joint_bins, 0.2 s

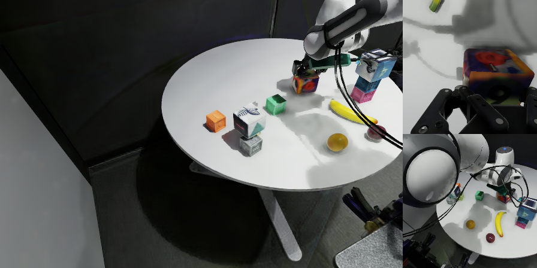R joints -15 74 2 -62 -6 148 13, 774 -185 54, 20 -7 -98, 37 93 1, 67. Camera 152 533 657, 65 -24 -72, -42 -90 -9

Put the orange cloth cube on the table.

128 128 128 129 129 128 128 77
